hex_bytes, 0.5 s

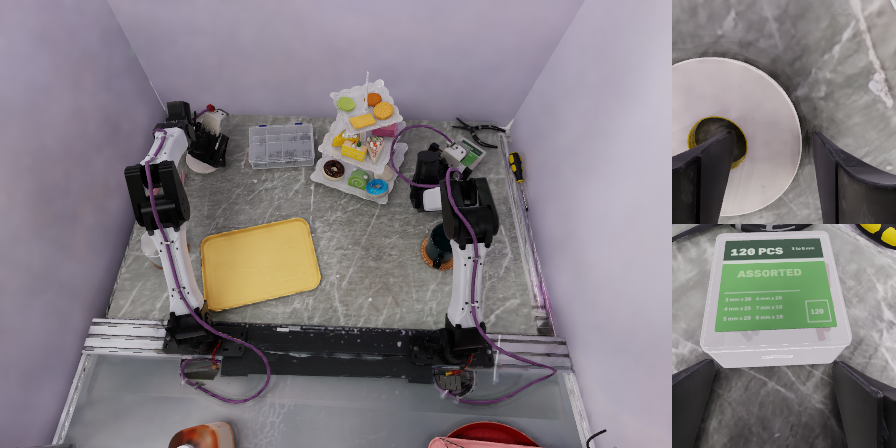R 371 954 692, 71 22 67, 68 0 -73, 90. L -365 953 725, 28 82 50, 87 1 -50, 57. Camera 972, 1 89 46, 100 -1 0

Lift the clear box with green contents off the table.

7F988183C8008008000008008008008008008005D5
